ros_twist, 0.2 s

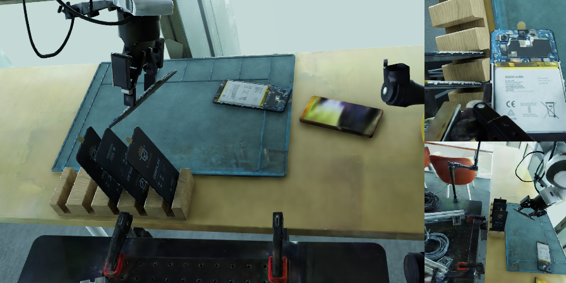R 568 157 137, -40 18 -90, 89 -14 -43, 72. Camera -4 -198 714, 61 25 -75, 17 -97 -19

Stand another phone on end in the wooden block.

twist: {linear: {x: -0.033, y: 0.114, z: 0.037}, angular: {x: -0.37, y: 0.08, z: 0.19}}
gripper: {position: 0.031}
